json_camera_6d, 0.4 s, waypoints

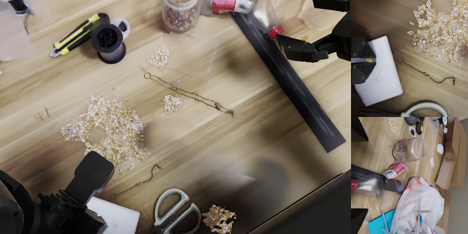R 223 -192 724, -58 -36 73, 68 -70 20, 108. L -161 204 725, 0 25 97, 82 55 -14, 7. Camera 779, 0 -26 -97
{"right": {"position": [0.223, -0.192, 0.724], "rotation": [-0.446, -0.617, -0.649, 0.683, -0.703, 0.198], "gripper": 0.108}, "left": {"position": [-0.161, 0.204, 0.725], "rotation": [0.572, -0.794, 0.205, 0.820, 0.555, -0.140], "gripper": 0.007}}

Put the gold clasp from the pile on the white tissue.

{"right": {"position": [0.223, -0.192, 0.724], "rotation": [-0.446, -0.617, -0.649, 0.683, -0.703, 0.198], "gripper": 0.108}, "left": {"position": [-0.161, 0.207, 0.730], "rotation": [0.570, -0.795, 0.206, 0.821, 0.549, -0.153], "gripper": 0.000}}
